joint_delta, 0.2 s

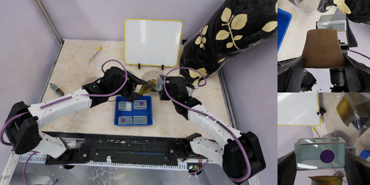R joints 23 60 30 -3 16 108, 322 -187 155, 84 6 -55, -55 10 -83, 75. L joints -50 88 62 -8 4 -96, 265 -78 205, 48 -68 -56, 45 -35 82, 68. Camera -123 -47 864, 49 -2 -87, -5 -100 0

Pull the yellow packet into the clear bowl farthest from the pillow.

R564524549423533392460 L520475519392424580497
